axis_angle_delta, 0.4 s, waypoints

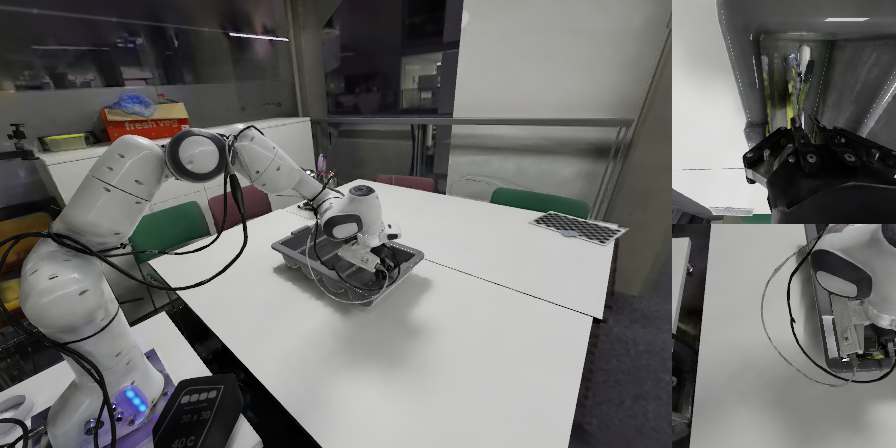R 708 -200 68, 25 0 -97, 0 100 0, 17. Camera 51 -684 650, 63 65 -42, 69 -72 -7

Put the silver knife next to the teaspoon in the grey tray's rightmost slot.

position: -1.7 0.3 11.5; rotation: -0.03 1.00 0.01 11.4; gripper: 1.8
